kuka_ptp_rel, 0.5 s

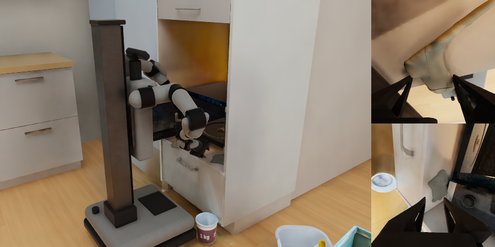R joints -5 86 -69 -148 -45 48 1, 300 -170 73, 73 15 -67, 65 15 74, 41. L joints -77 22 -116 -74 126 31 18, 359 159 21, -1 1 -100, -31 -95 -1, 89. Camera -739 -1424 840, 55 76 -34, 81 -58 0

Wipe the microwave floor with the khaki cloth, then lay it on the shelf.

R: GRIP(42.1)
L: PTP_REL {A1 1.48, A2 -0.65, A3 -0.03, A4 1.45, A5 -0.62, A6 -0.45, A7 -0.32}
